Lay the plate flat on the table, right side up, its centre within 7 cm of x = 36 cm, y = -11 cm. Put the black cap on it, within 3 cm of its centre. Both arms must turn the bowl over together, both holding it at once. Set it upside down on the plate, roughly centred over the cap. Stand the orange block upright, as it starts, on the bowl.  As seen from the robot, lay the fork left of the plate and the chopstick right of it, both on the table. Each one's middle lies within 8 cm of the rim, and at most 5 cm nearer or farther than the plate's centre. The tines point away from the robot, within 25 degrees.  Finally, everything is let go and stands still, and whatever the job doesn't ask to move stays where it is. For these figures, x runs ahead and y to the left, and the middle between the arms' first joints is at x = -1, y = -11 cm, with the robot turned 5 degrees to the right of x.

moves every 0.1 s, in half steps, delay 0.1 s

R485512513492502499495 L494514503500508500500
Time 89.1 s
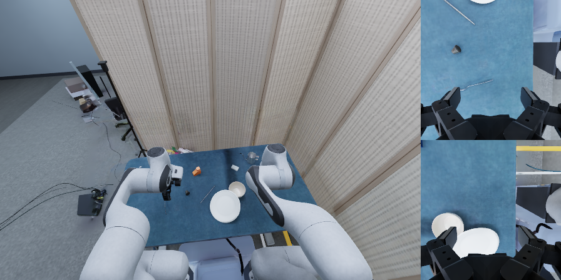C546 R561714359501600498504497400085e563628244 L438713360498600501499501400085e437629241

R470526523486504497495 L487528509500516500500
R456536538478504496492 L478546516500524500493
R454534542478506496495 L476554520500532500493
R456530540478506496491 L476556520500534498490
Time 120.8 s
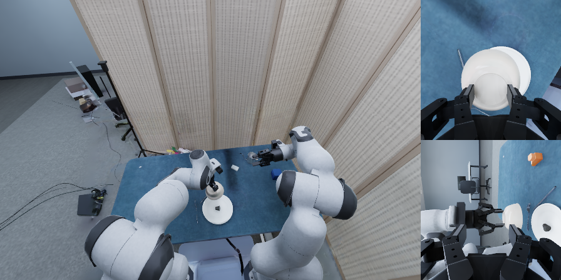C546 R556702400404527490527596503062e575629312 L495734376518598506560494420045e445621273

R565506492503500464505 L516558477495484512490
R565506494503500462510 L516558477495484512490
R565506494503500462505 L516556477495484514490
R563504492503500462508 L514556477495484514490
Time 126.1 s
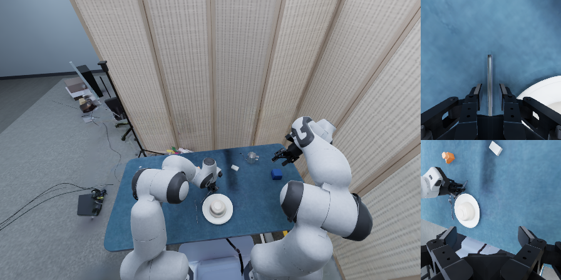C546 R590706397444583494582556509085e572624298 L491784399500600500578499437023e447641329

L502504500500500500478
L500502500500500500487
L500504500500500500494
L500504500500500500494
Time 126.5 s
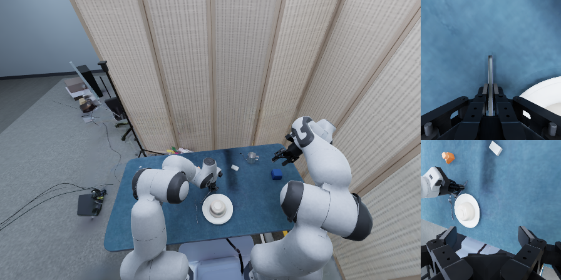C546 R590706397444583494582556509085e572624298 L491784400500600500578500437005e447640328

L500486500500500500494
L500468500
L500444498
L498434496
L498462496
L498492496
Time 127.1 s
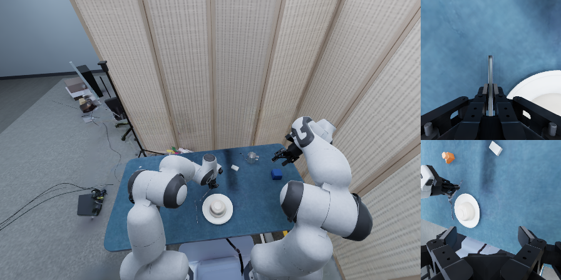C546 R590706397444583494582556509085e572624298 L491774400500600500578500437005e446636323

L500506496
hold
L500494500
L500496500
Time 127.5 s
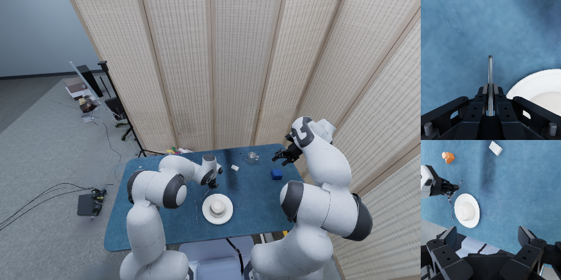C546 R590706397444583494582556509085e572624298 L491774400500600500578500437005e446636323

hold
hold
hold
hold
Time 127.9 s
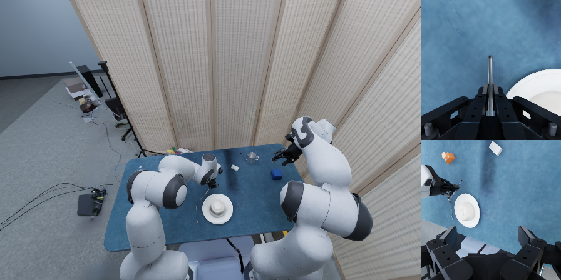C546 R590706397444583494582556509085e572624298 L491774400500600500578500437005e446636322

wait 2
L515484493500492500494
L527470486500482500494
L542458480500476502494
L546458476500472502494
L550468474500472500494
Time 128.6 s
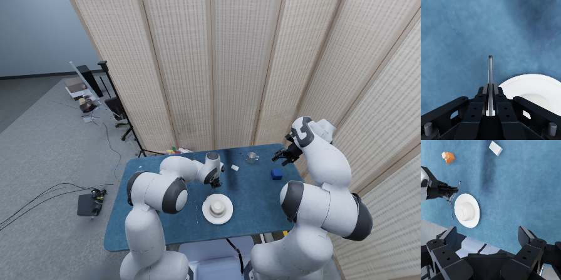C546 R590706397444583494582556509085e572624298 L499766396500600500587500451005e449633318

L554474475500472500494
L557484473500472500494
L558488475500472502494
L558494475500472502494
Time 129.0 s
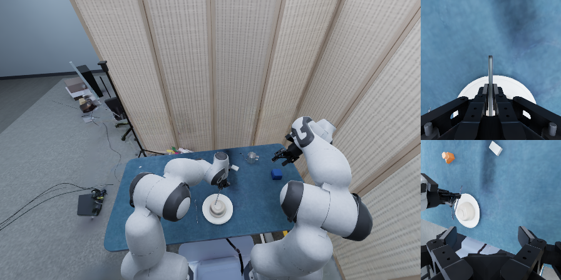C546 R590706397444583494582556509085e572624298 L511762390500600500596500471005e452632314

L558498475500474500494
L558504475502474500494
L558506475500474500494
L560506477502474500494
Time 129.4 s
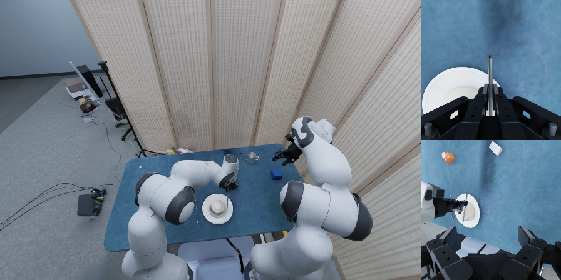C546 R590706397444583494582556509085e572624298 L522762385500600499599500488005e456632313

L558508477500474502494
L550526480500478502494
L543542486502480502494
L525562494502488500494
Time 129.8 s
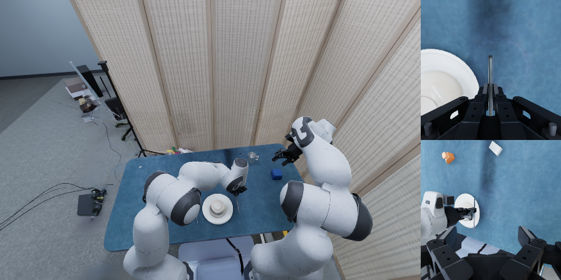C546 R590706397444583494582556509085e572624298 L534766379500600499600500508005e462636316

L512568499
L503566506
L503562506
L504544502
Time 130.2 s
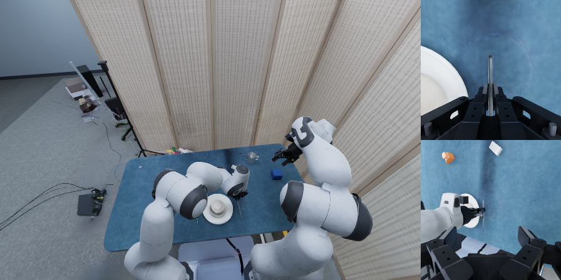C546 R590706397444583494582556509085e572624298 L536778378500600499600500510005e466641321

L502528502
L499510506
L502508504
L502508502502498500521
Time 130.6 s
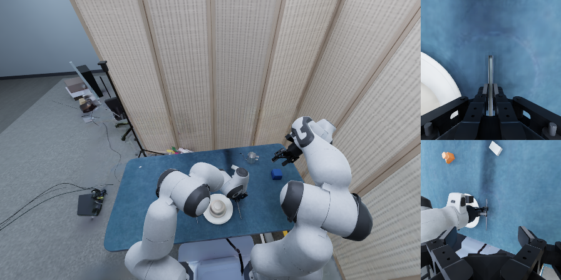C546 R590706397444583494582556509085e572624298 L536783378500600499600500510005e468643324

L502508502502498500521
L500504504502500500520
L500504502502500500511
L500478504
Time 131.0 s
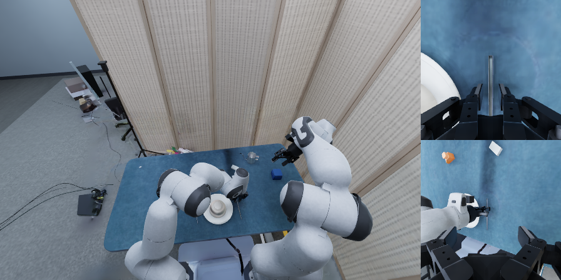C546 R590706397444583494582556509085e572624298 L536784378500600500599500510025e468643323

L498454504
L481424514500512502505
L466416523498524502505
L457436534498524500508
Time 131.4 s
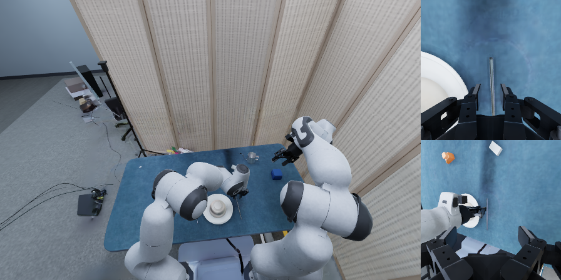C546 R590706397444583494582556509085e572624298 L534773381499600501600501504029e465639319

L457456532498524498505
L459478530498524498507
L455482536500522500500
L450490540500522500505
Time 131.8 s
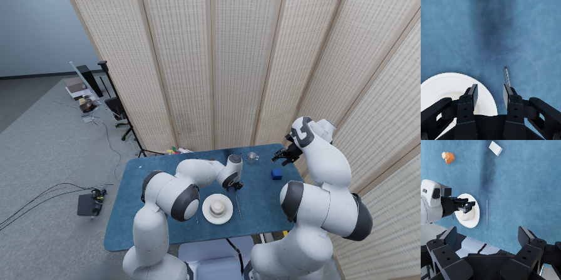C546 R590706397444583494582556509085e572624298 L524764389500600500599500486038e458635317

L450496540500522500500
L450500542498522500500
L452502542498522500500
L454502544500522500506
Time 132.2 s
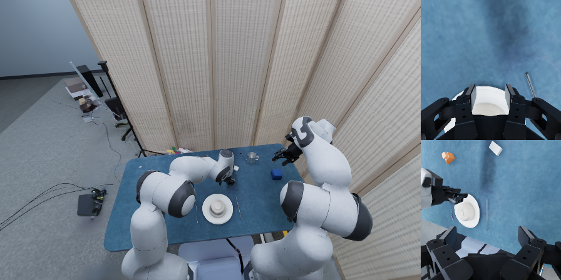C546 R590706397444583494582556509085e572624298 L513763397500600500595500469042e454635319

L452502542500522500506
L450500544500522500507
L450502544500522500500
L452502544500524500500
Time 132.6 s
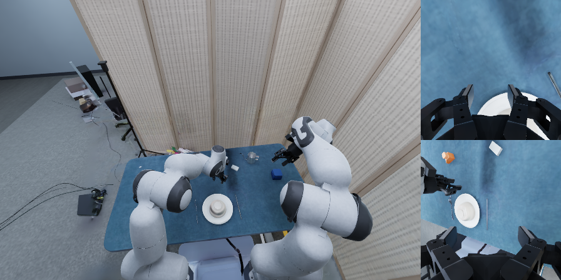C546 R590706397444583494582556509085e572624298 L501763408500600500588500452050e450636322

L452502544500524500500
L452500546500522500505
L450502544500522500505
L450502542498522500506
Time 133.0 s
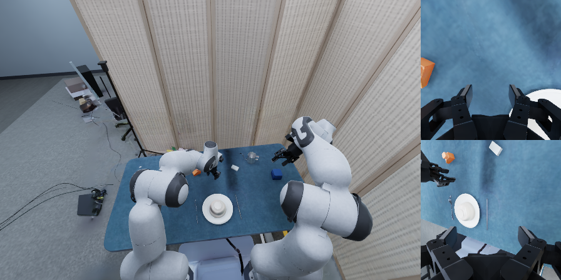C546 R590706397444583494582556509085e572624298 L492763415500600500579500439054e447638325

L450502544498522500500
L452500546500522500505
L452502546500522502500
L452504542500522502505
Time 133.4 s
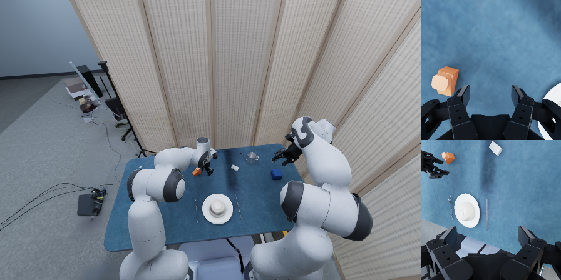C546 R590706397444583494582556509085e572624298 L480763425500600500566500425061e442641330

L452504544500522500500
L472502526500512500500
L476508520500510500500
L482510520500514500500
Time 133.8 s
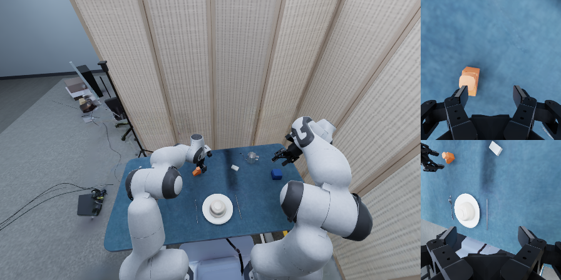C546 R590706397444583494582556509085e572624298 L473763432500600500557500418064e439644333

L471512528500512500500
L476510520500508500500
L489508513500508500500
L493508509500508500500
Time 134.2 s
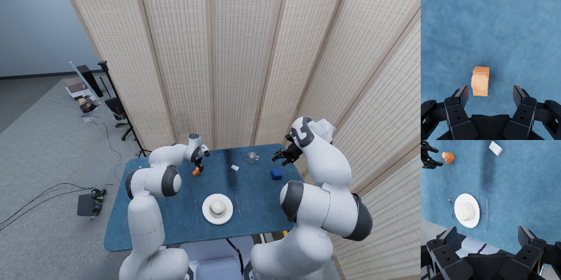C546 R590706397444583494582556509085e572624298 L468765435501600500551500414064e438646335

L489510513
L487510511500504502500
L489508511500506502500
L491508509500506500500
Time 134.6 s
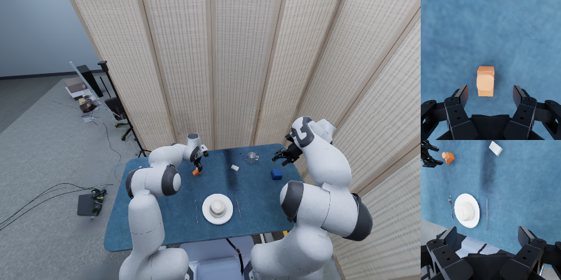C546 R590706397444583494582556509085e572624298 L466767437500600500548500412064e437648337

L489508509500506500500
L493506505
L500502504
hold
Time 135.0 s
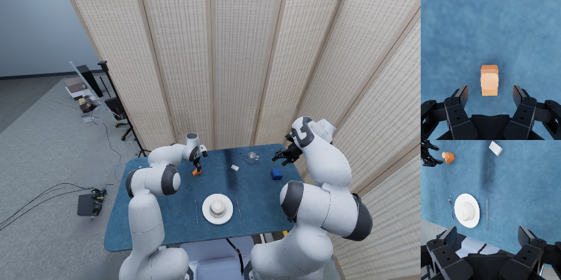C546 R590706397444583494582556509085e572624298 L465768438500600500545499411064e436649338

hold
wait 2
L498518502
L498534502
L498546502500498500490
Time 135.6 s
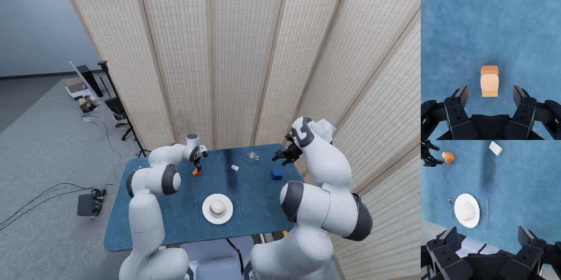C546 R590706397444583494582556509085e572624298 L465770438500600499545499411064e436650338

L500544504500498500490
L500530504502500500493
L500522502
L500512500
